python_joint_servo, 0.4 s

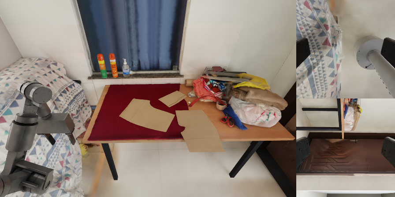R joints 68 -107 -154 -20 -99 115 63, -46 -274 22, 86 -50 0, 0 1 100, 94. L joints -124 -85 107 -111 -23 141 -29, 475 420 239, 0 -2 -100, -1 -100 2, 94. Torso joints 400. Base. Camera 55 -2 829, 79 0 -61, 0 -100 -1
right.servo_j([1.192, -1.860, -2.695, -0.346, -1.732, 2.011, 1.103])
right.gripper.move(0.094)
left.servo_j([-2.172, -1.488, 1.859, -1.936, -0.402, 2.461, -0.506])
left.gripper.move(0.094)
torso.move(0.400)
base.move(0.000, 0.000, 0.000)

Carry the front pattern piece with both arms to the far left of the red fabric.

right.gripper.move(0.093)
base.move(0.019, -0.003, 0.006)
